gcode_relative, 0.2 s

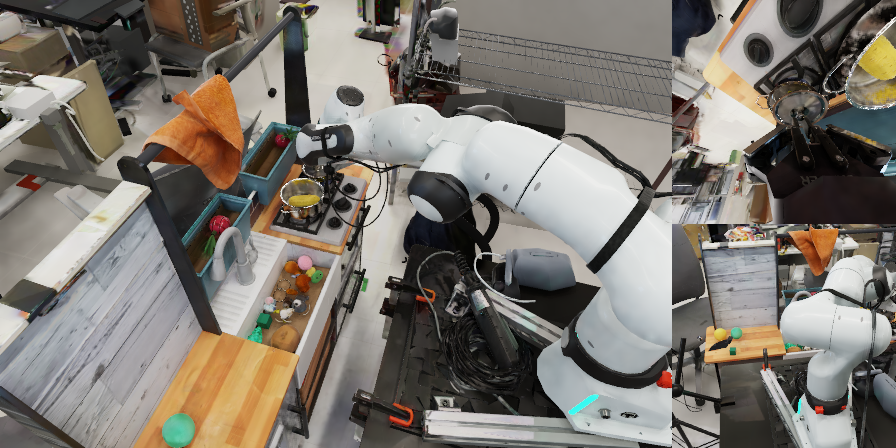R 715 -508 105, 40 -27 -87, 56 83 0, 16. Camera 279 460 926, 25 -65 -72, -93 -36 0

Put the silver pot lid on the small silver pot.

G91 G1 X0.4 Y1.2 Z-4.5 A-0.2 B0.1 C0.0 S3.0
